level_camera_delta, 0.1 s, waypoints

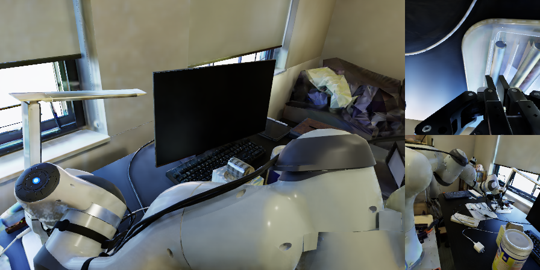R -287 584 506, -11 86 49, -79 23 -57, 11. Camera 616, 3 48 88, 100 -7 0

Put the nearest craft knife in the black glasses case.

R500498500500499499490
